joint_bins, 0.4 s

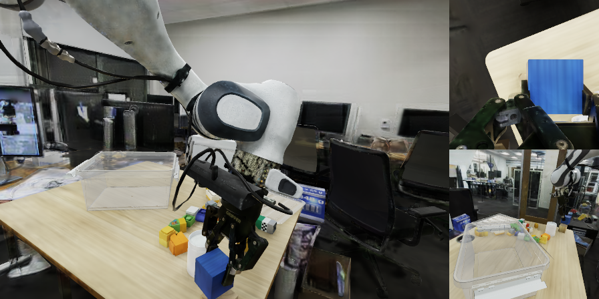R joints -30 32 -13 -102 -1 114 -27, 403 -403 106, -34 10 -93, 25 97 1, 52. Camera 133 -591 412, 79 56 -24, 59 -81 6

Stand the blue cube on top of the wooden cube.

128 132 128 128 129 132 128 35
